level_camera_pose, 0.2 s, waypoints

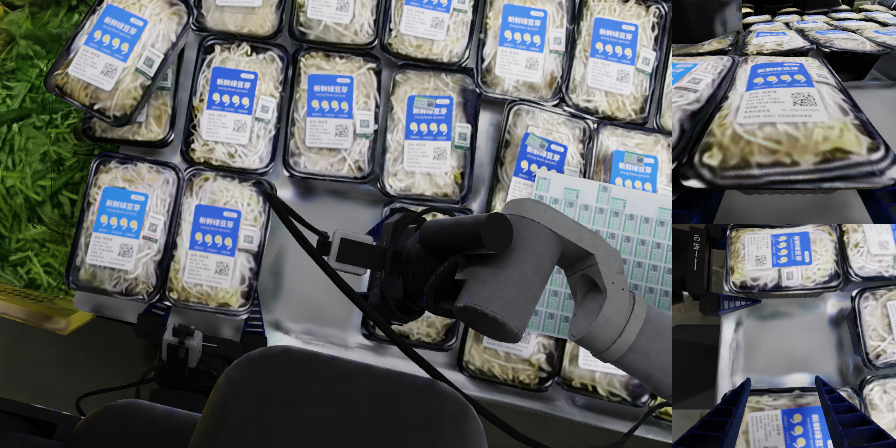R 30 999 124, -52 84 11, 19 -1 98, 66. L -159 1102 113, 18 26 95, 98 0 -18, 103. Camera 1122, 0 98 17, 100 0 0
R507750281448584511519499598066 L460776278518526595598500482103

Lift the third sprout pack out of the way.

R508750281449585510519499598066 L460776280519526595598500481103
